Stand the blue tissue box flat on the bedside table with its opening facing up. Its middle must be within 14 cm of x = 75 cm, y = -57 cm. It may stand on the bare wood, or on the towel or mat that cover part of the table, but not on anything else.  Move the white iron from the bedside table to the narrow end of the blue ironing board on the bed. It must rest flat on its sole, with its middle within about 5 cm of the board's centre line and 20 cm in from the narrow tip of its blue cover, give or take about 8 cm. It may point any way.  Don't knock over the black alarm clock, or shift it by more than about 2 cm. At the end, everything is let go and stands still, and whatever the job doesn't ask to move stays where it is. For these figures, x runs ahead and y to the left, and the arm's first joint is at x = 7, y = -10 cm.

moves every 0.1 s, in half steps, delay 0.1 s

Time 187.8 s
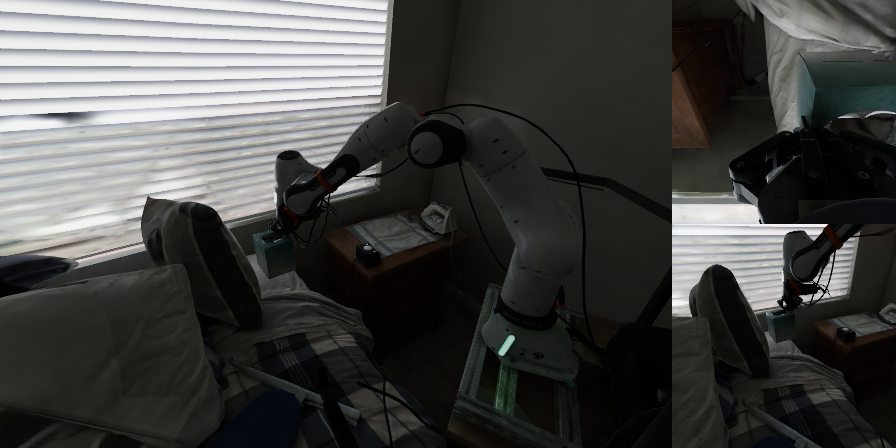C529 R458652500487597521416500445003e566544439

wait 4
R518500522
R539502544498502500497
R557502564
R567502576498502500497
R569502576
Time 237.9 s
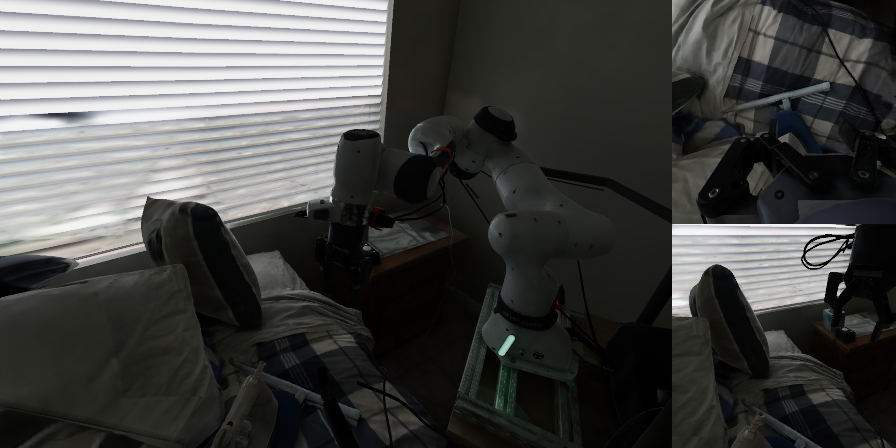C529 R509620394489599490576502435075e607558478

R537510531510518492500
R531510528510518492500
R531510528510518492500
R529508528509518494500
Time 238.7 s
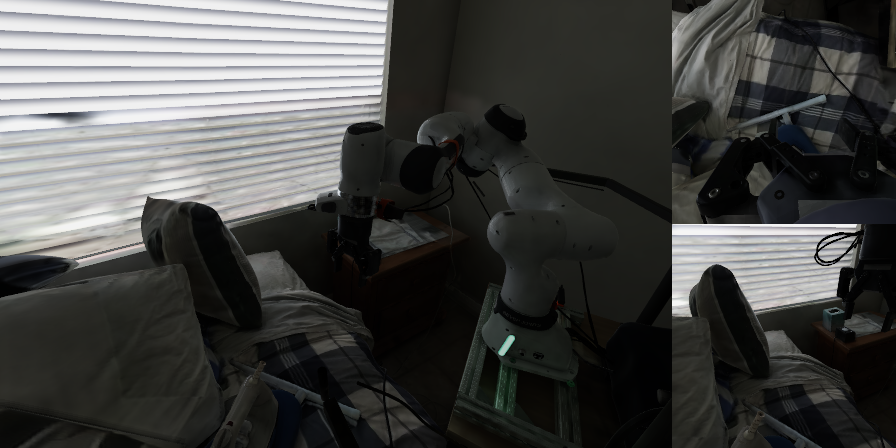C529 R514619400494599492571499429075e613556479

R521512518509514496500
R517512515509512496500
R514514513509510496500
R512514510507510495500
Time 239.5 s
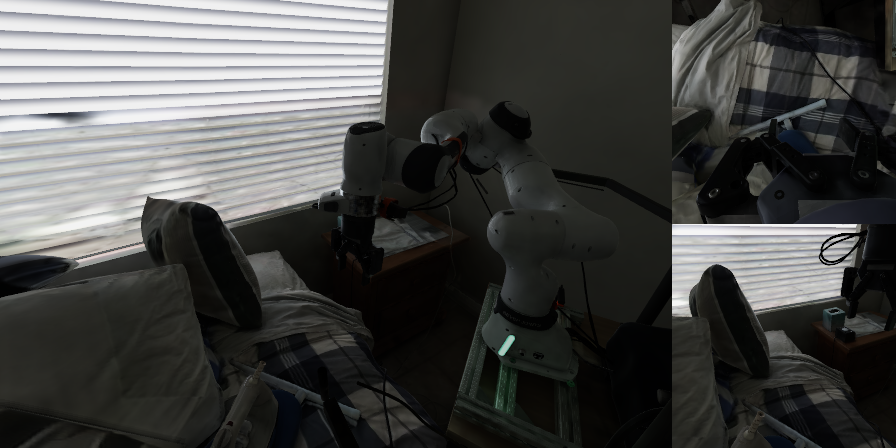C529 R517620402496600495568499426075e615554478

R502506502
hold
R495500495
R495498495
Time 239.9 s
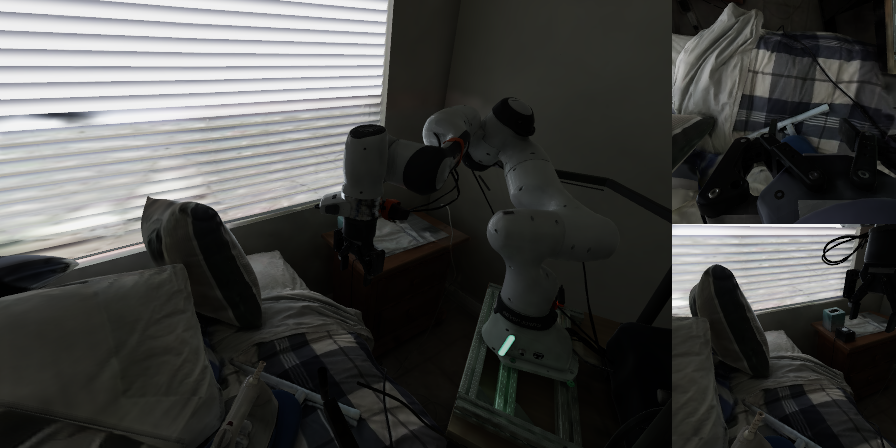C529 R517620403496600497566501425075e616552477

R497498495
hold
hold
R499500504498500500500e502500500
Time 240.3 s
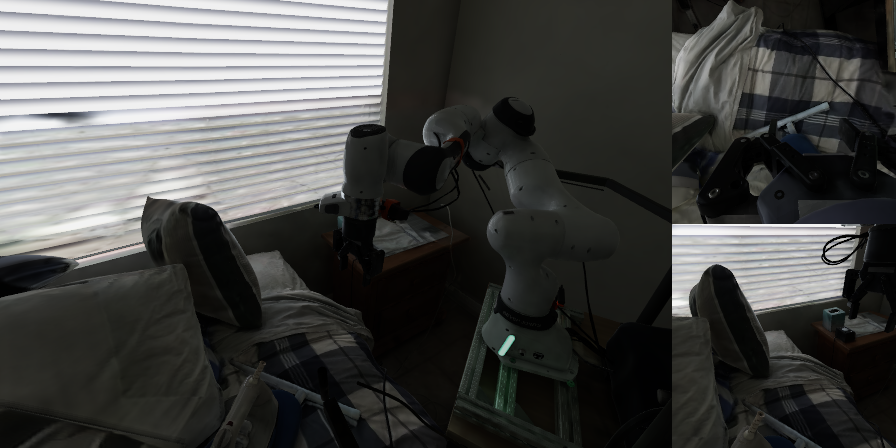C529 R517620402495600497566500425075e617551477

R499496516498504498500e509492496
R499492536499510494500e522476490
R499484561501516492500e535456478
R496476587502522490500e548432462
R494466609504528489500e557410443
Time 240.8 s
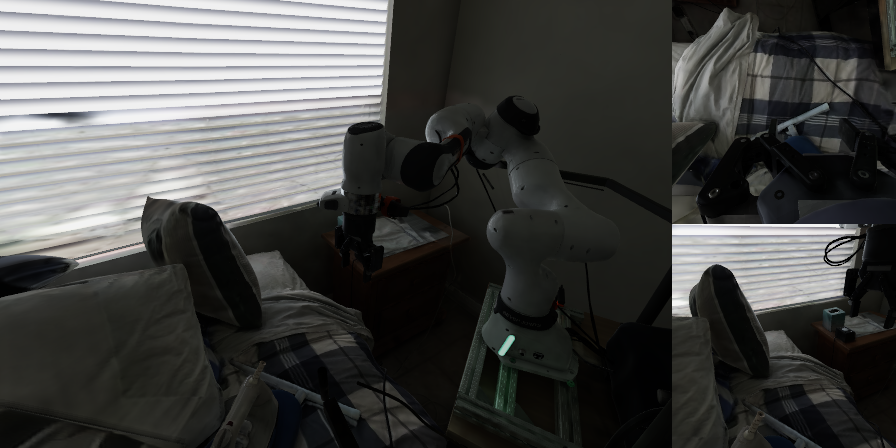C529 R518619410499600494558495419075e622547474

R495456627504532489500e561390422
R497448640504538489500e561376401
R499444650504542489500e551366379
R498442656506546489500e536362358
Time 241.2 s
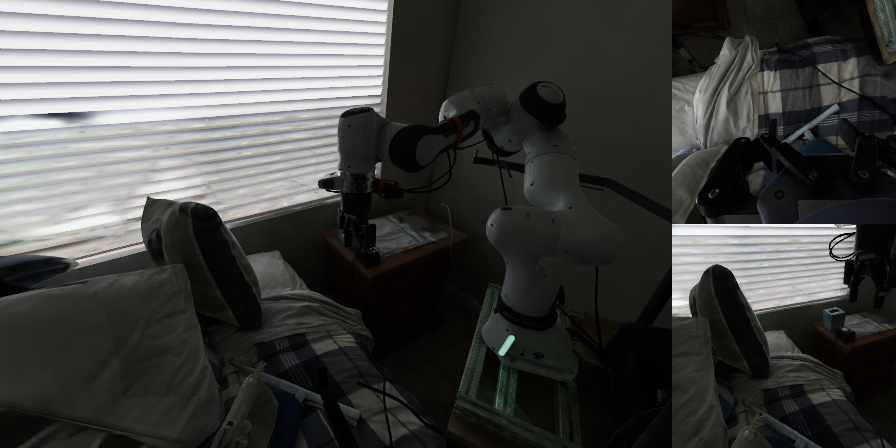C529 R519613426503599489541489409075e631537466

R496442662506550489500e513364340
R493444668508554491500e485370326
R490448675507556493500e454382319
R489454683509558496500e422396317
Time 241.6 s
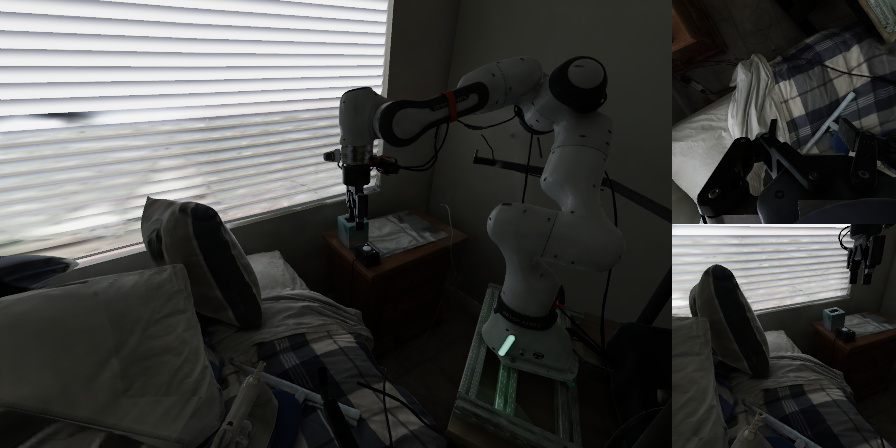C529 R519605449501599484511484402075e635521448

R487464691511560496500e388416325
R487478701514558499500e356438341
R489496712516558499500e330464365
R498516721519556497500e308490395
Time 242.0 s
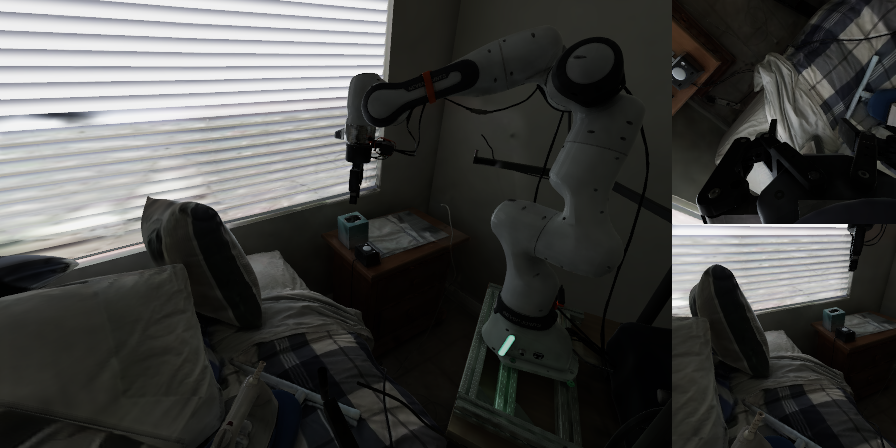C529 R519600482490599486473484405075e621511427

R508536731519554497500e293518433
R521556740519550497500e290544469
R536572745519548497500e294566505
R556590746519544495500e306588539
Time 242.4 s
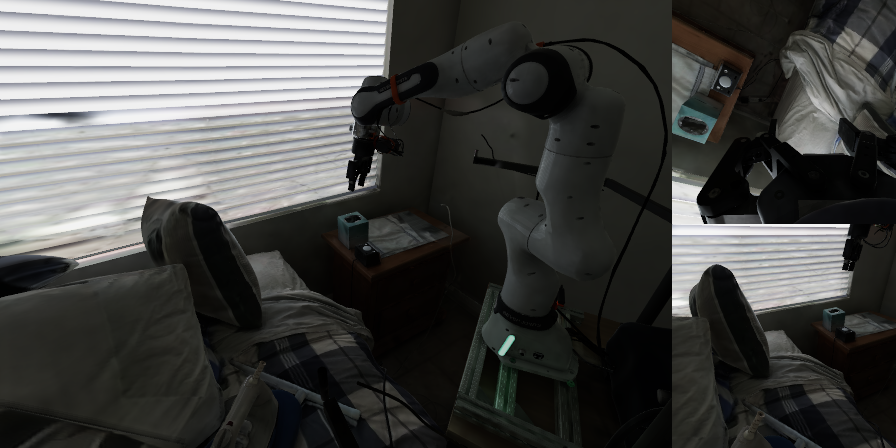C529 R525608516484599497444488418075e598515422

R575606742518540493500e326606570
R592620731518536493500e351618592
R605630715515534495500e378626608
R617634694513530494500e408630615
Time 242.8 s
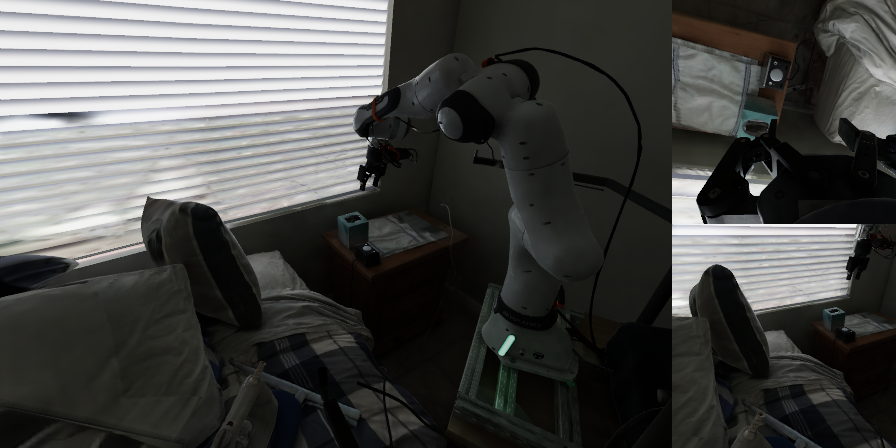C529 R541624547484598507427494432075e581526430

R621634673511526494500e434630616
R621626650509522496500e457624612
R611616628509518498500e477614604
R598602606509512498500e490600590
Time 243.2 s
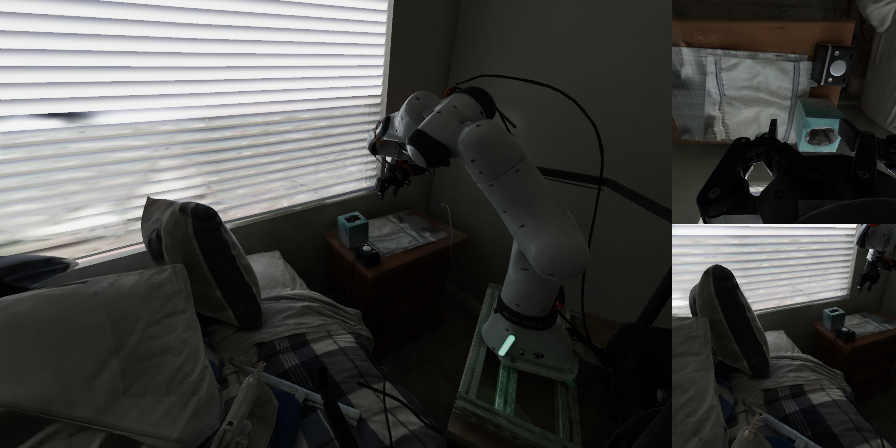C529 R565645569489598515415498447075e572543446

R578584584506508499500e499584573
R552562562504504501500e504564556
R519536542e506542536
R491512529504494503500e505522519
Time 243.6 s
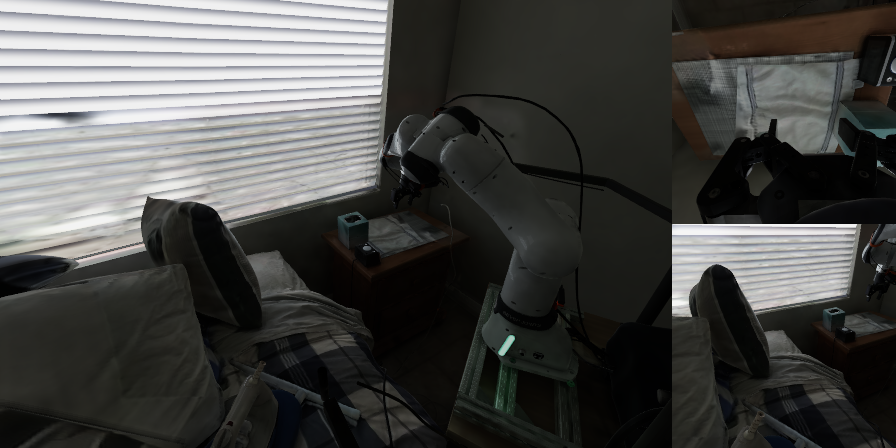C529 R582659579492598517411501455075e571554456

R470496517504492503500
R463488512503490505500
R464486508501490504500
R466486506501490504500
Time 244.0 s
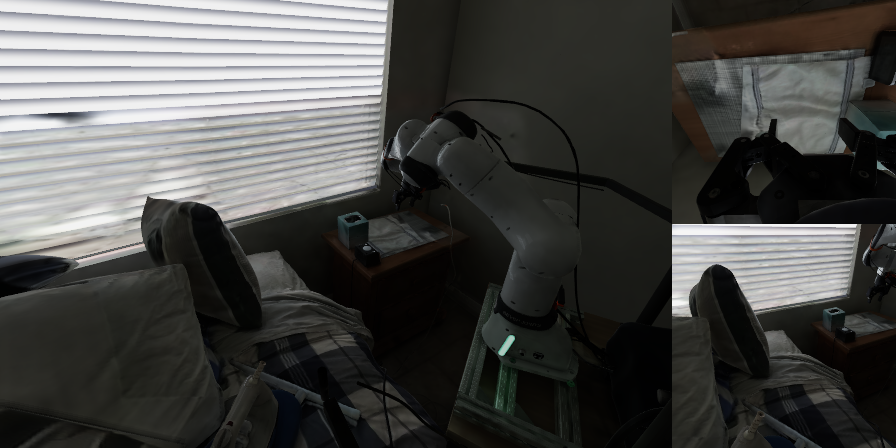C529 R582659580492598518411501455075e571556457

R468486506501490504500
R473488503499492504500
R480492500499494504500
R490494498
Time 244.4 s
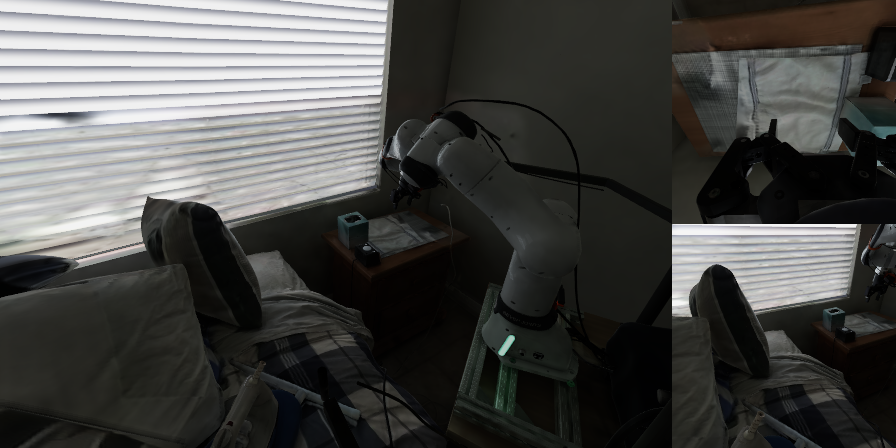C529 R578658582491598519412501452075e571556457

R497496495
R499498494
R499498494
R499496496
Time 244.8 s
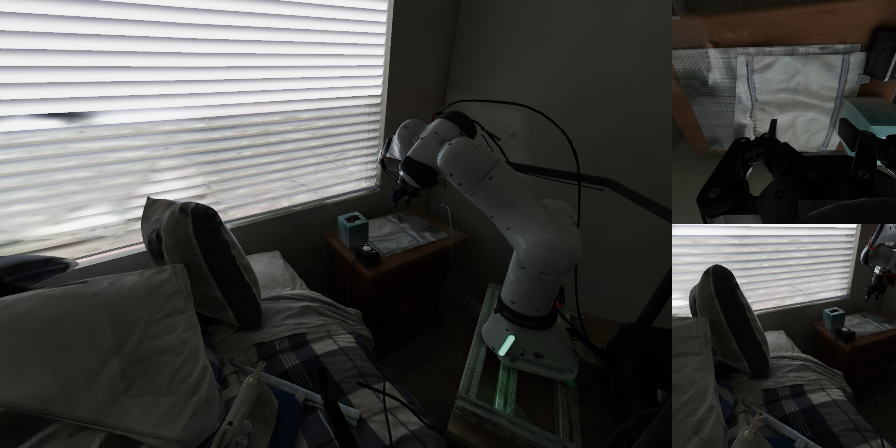C529 R578658582491598519413501451075e572556457

R499496496
R498498498
hold
hold
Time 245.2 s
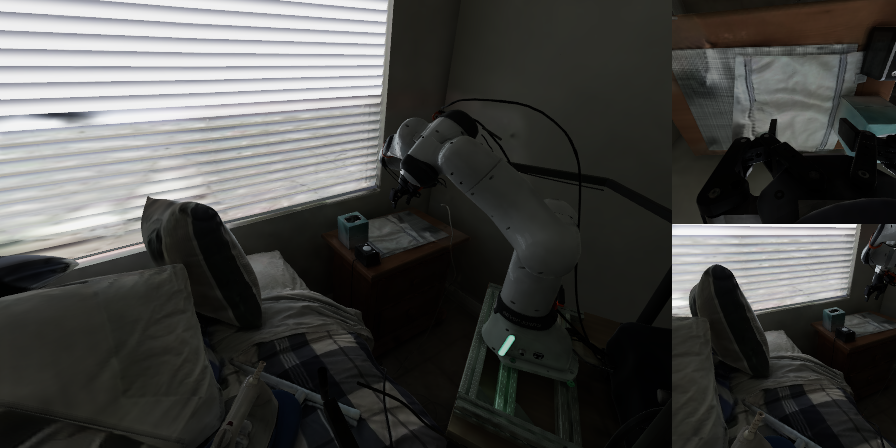C529 R577657581489598518413499451075e572556457

hold
R502502498
R504502499
R504502499
R504528509502502498500
R504556521502504498500
R504580533504508499500
R507596548509508498500
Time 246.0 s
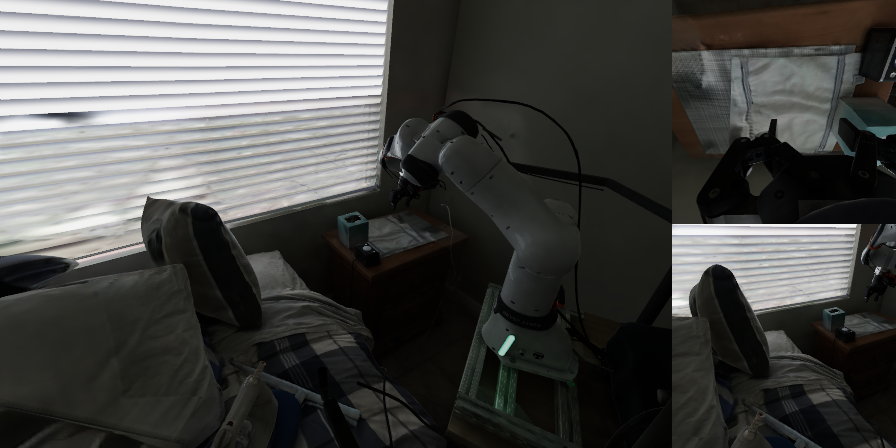C529 R577662581488598517412497452075e573558459

R508604556509510498500
R507608560509510496500
R505608562511510496500
R502608564511510496500
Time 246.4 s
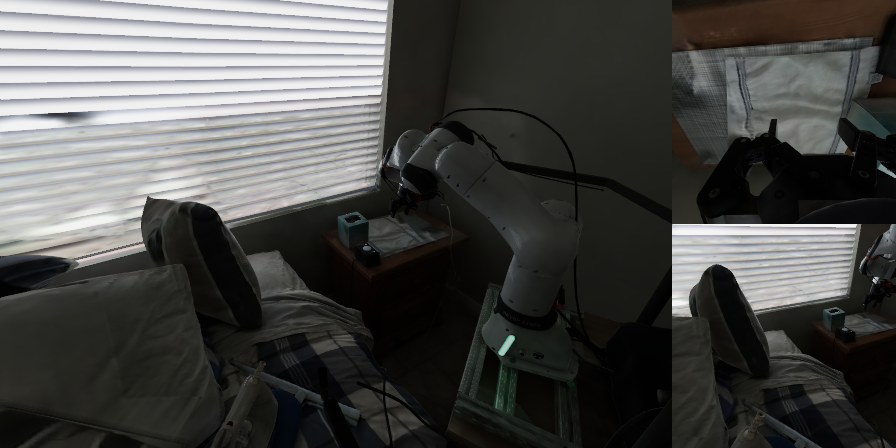C529 R578675586487597520411497455075e574566464

R501608561509510498500
R501608559509512498500
R500610557509510498500
R498614555507510497500
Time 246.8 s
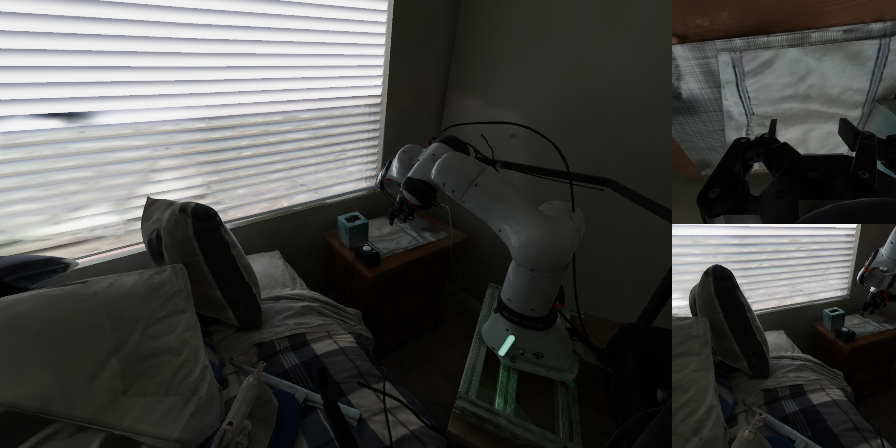C529 R578690592487597522409498458075e577579470

R495616548507508497500
R494618544507506495500
R493604535505504495500
R493590527505504497500
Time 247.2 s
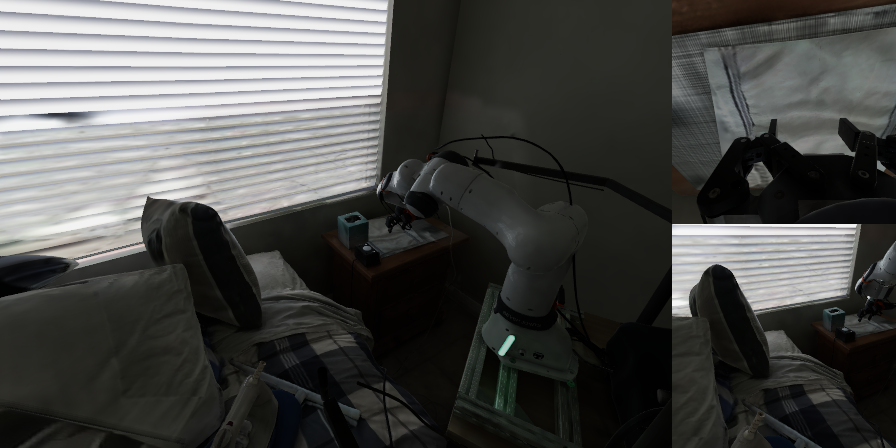C529 R578701595488597523409498459075e580589473

R492570521505504497500
R493554517505504497500
R494544513504504499500e521540508
R494538511e521532508
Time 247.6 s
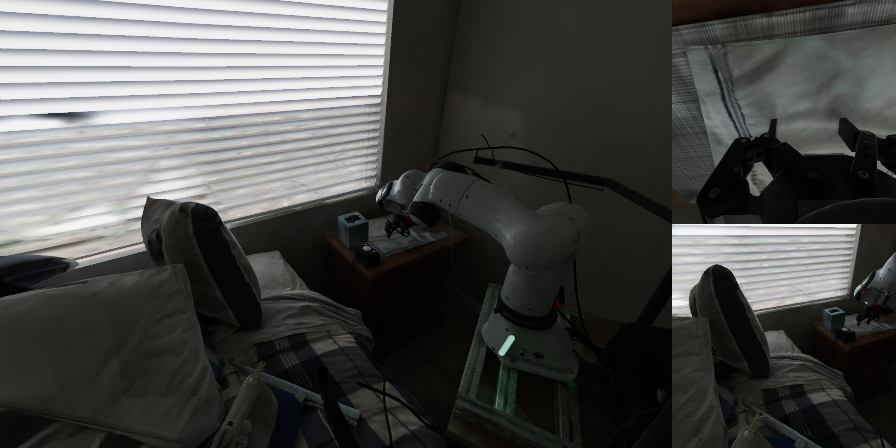C529 R578707597488596524409499459075e583596475

R506534509
R519528510
R527524507501504494500
R531524506501502494500
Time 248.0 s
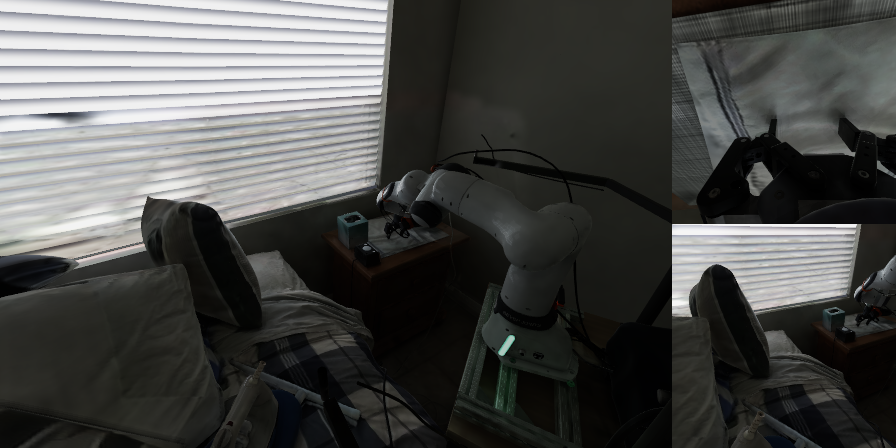C529 R579709599487596525408498460075e586597476

R531524506501502494500
R529524505
R529524505
R530524503501498494500e523512510
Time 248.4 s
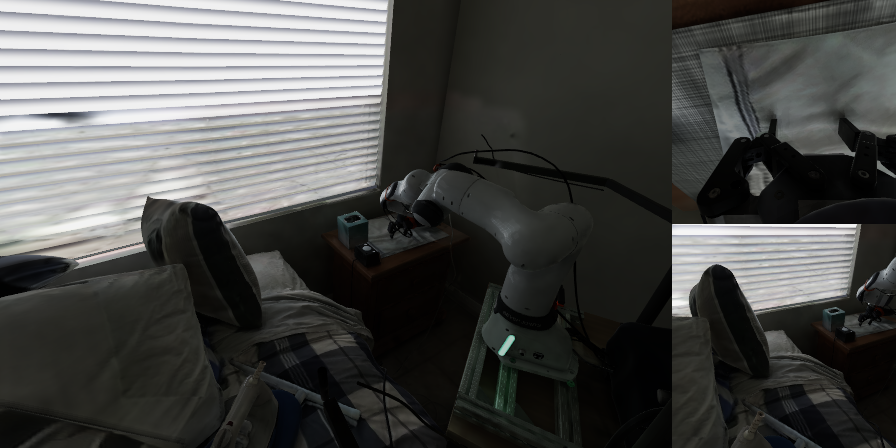C529 R583708600488596525408498462075e588596477

R528526503501496494500e523510510
R526524503
R526522501
R525524498
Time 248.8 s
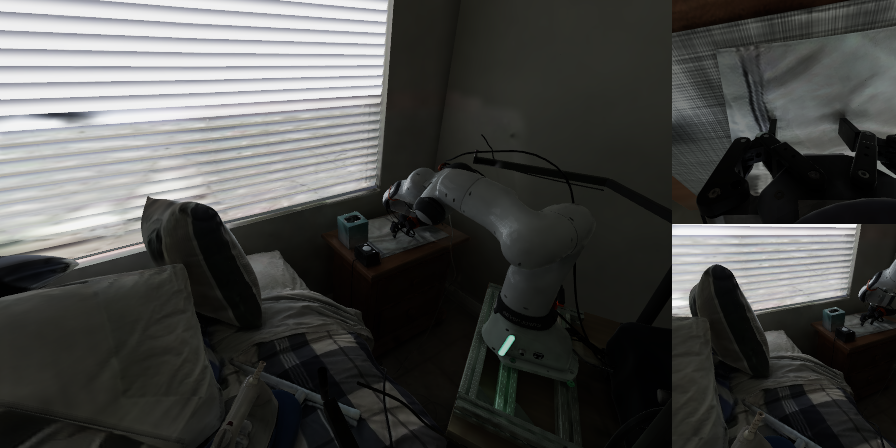C529 R587709601488596525408498462075e590596478

R523522496
R521522496499498494500
R517522495499498494500
R511522494499498494500
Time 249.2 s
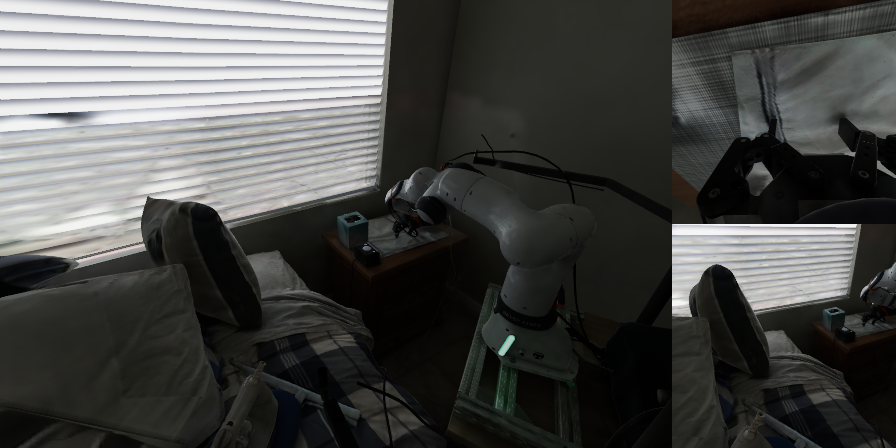C529 R589709602488596526408499462075e592596479

R507522493
R505522493
R503522492
R503522492
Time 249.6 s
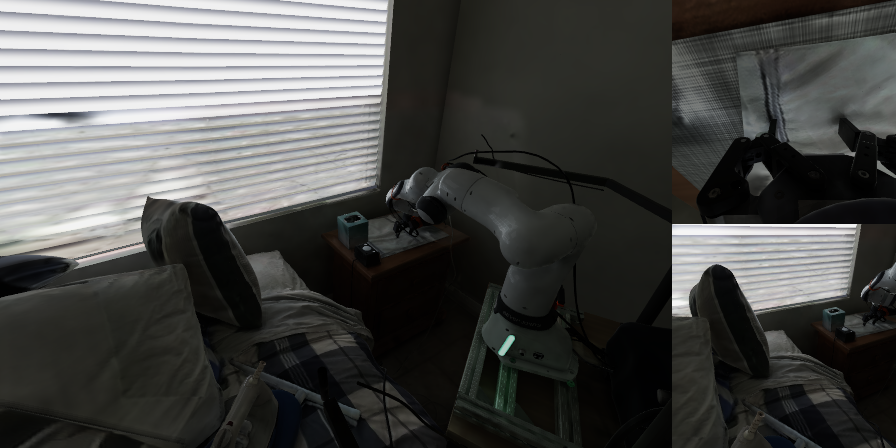C529 R590709602488596525408499462075e592596479

R503522492
R503522492
R503522492
R503520492
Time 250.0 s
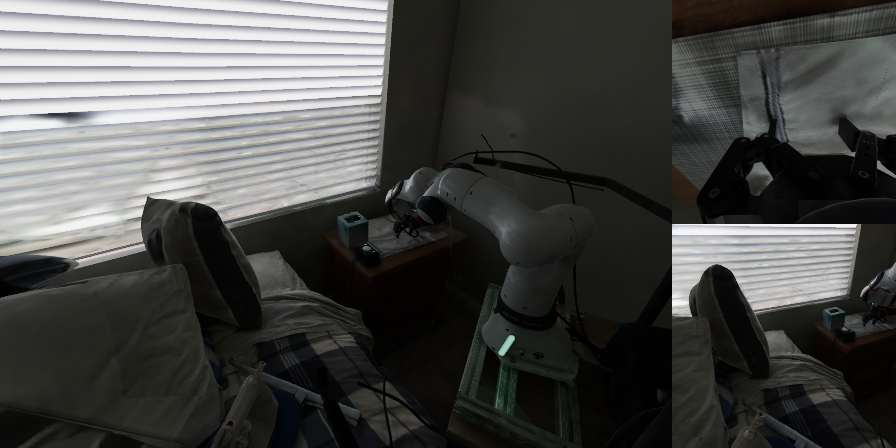C529 R590709602489596526408500461075e592596479

R503520492
R503520492
R503518492
R503518492
R503518492
R503518492
R503518492
R503518492
R503518492
R503518492
R503502494
R503486496
R516478499496502499469
R530470502494506501469
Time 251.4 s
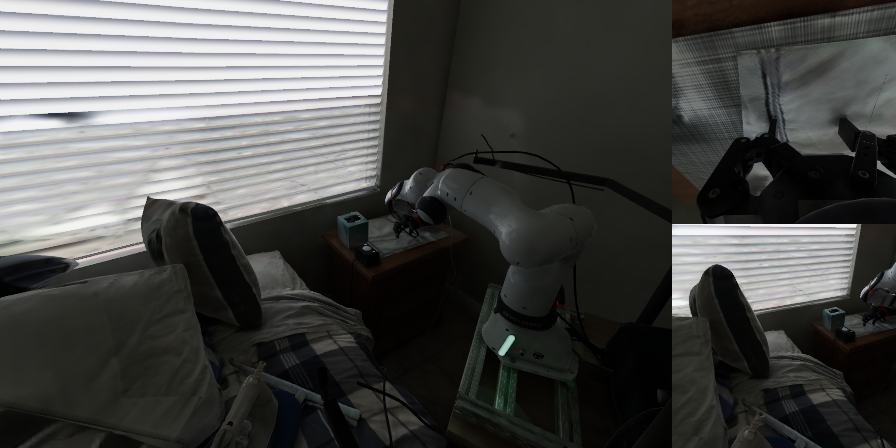C529 R590708602489596526408500460068e592596479

R551472501491512502472
R571478501487516502481
R579480500487518502490
R575482502487518504500
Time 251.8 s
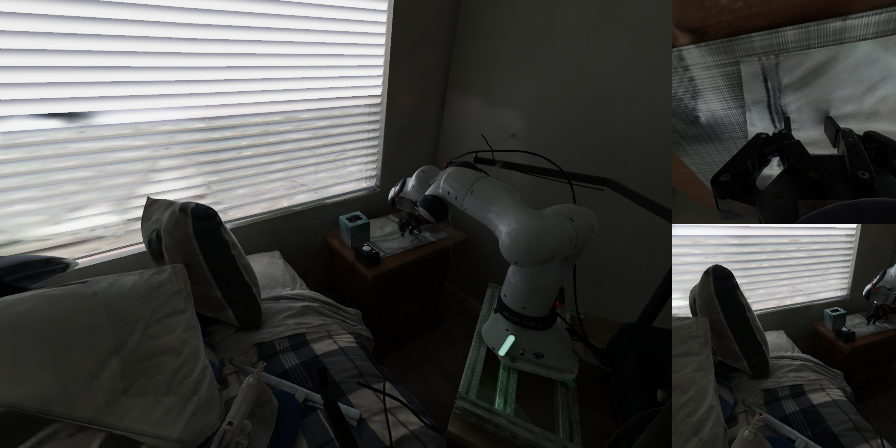C529 R597707602490597523406499465044e595595480

R552482504489516504500
R537484507491512502500
R527486509493510503500
R518486512496508501500
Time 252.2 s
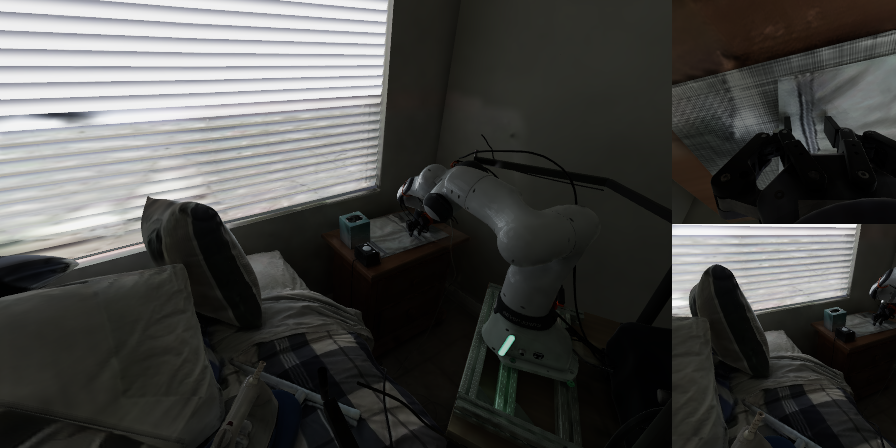C529 R606708602490598520405496470044e599596482

R514490513496506501500
R512494512498506500500
R510496512
R508498510e521508506
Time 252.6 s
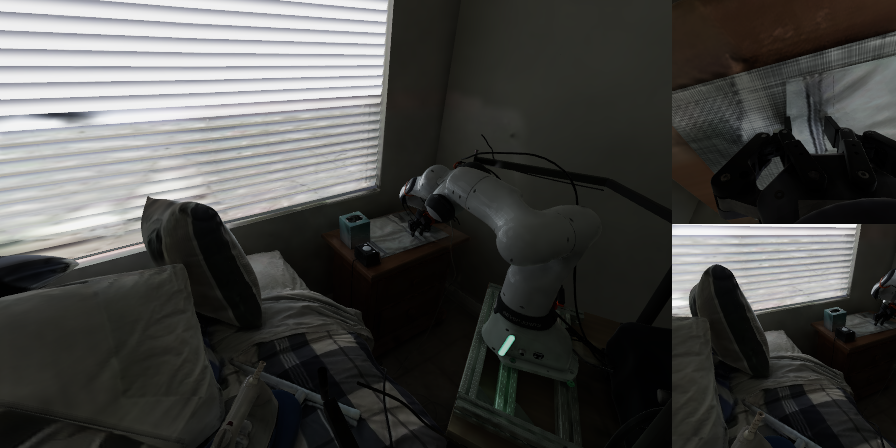C529 R607708603489598519404495471044e602597483

R508500510e521508506
R507504507
R507506507
R505506505
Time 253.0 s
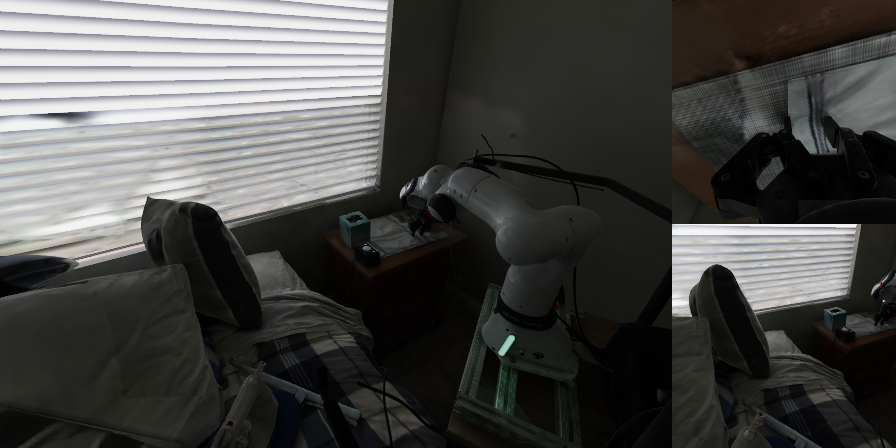C529 R607708603490598518405496471044e603597483

R504506503
R504506503
R504506503
R504506503
R504506503
R504506503
R504506503
R504506503
R504506503
R504506503
R504506503
R504506503
R504506503500504500460
